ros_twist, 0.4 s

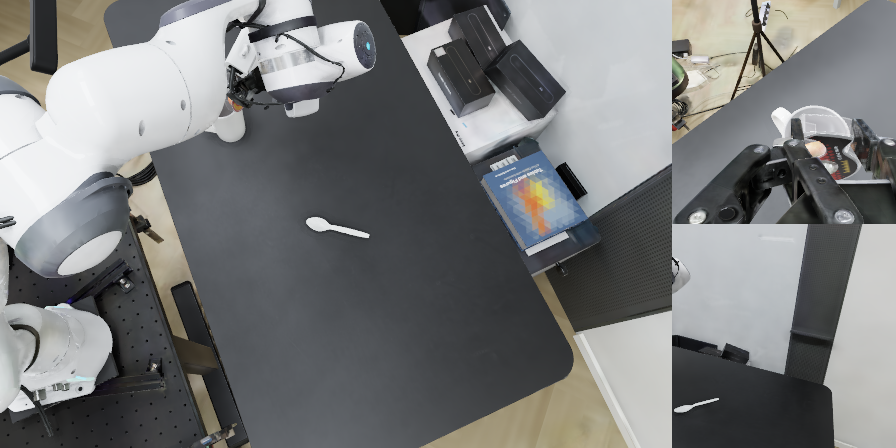R 490 317 240, -55 53 -65, 70 71 -2, 40. Camera 419 -283 1103, 14 27 -95, 90 -43 1

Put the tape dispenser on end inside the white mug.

twist: {linear: {x: -0.053, y: 0.047, z: -0.063}, angular: {x: 0.14, y: 0.14, z: 0.00}}
gripper: {position: 0.000}
